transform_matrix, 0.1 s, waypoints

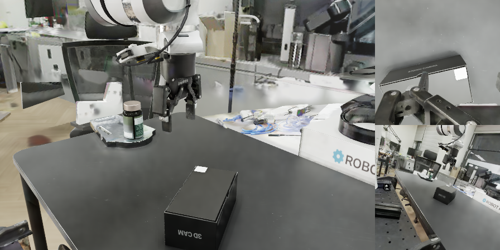R 508 144 183, 1 0 -100, 96 28 1, 88. Camera 50 -404 449, 62 70 -35, 75 -66 0
matrix: -0.278 0.961 0.007 0.508 0.961 0.278 0.003 0.144 0.000 0.008 -1.000 0.183; gripper: 0.088

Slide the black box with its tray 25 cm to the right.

matrix: -0.275 0.961 0.002 0.508 0.961 0.275 -0.004 0.145 -0.005 0.000 -1.000 0.120
